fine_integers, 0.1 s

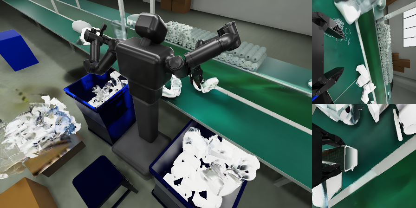R 337 -254 73, 9 -18 -98, 65 -74 19, 51. L 264 555 215, 73 -38 -57, -46 -89 0, 94. Camera -641 -521 847, 56 39 -73, 57 -82 0
33663,-25444,7288,27539,10312,321,5060,26379,55450,21501,25279,-6187,13213,9440

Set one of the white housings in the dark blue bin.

30962,-31374,7469,27634,8429,-796,1003,26379,55450,21501,25279,-6187,13213,9440
